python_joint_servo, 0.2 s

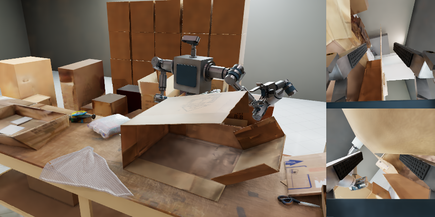R joints 115 -107 -148 -69 101 21 -36, 239 361 244, 15 98 10, 65 -3 -76, 92. L joints -60 -53 3 -107 68 -75 144, 351 672 434, 98 -17 -10, 6 -22 97, 69. Camera 1701 1195 862, -70 -63 -34, -67 74 0
right.servo_j([2.011, -1.869, -2.585, -1.205, 1.767, 0.358, -0.636])
right.gripper.move(0.092)
left.servo_j([-1.055, -0.917, 0.051, -1.863, 1.185, -1.300, 2.521])
left.gripper.move(0.069)

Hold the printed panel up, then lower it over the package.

left.servo_j([-1.056, -0.916, 0.050, -1.862, 1.179, -1.302, 2.529])
left.gripper.move(0.070)
